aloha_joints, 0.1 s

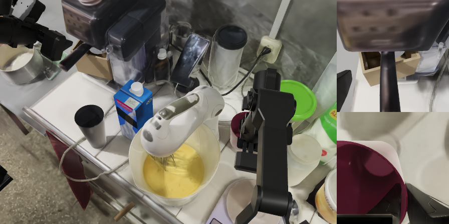R joints 23 133 129 -74 0 89, 460 -163 124, 20 9 -97, -89 -39 -22, 3. L joints 0 69 73 -45 -1 0, 346 365 290, 77 2 -64, 2 -100 -1, 86. Camera 47 -211 789, 46 33 -82, 59 -81 0
[0.007, 1.197, 1.282, -0.784, -0.015, 0.000, 1.00, 0.399, 2.315, 2.260, -1.288, -0.005, 1.556, 0.03]

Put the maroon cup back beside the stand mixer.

[0.007, 1.197, 1.282, -0.784, -0.015, 0.000, 1.00, 0.400, 2.320, 2.255, -1.284, -0.006, 1.558, 0.00]
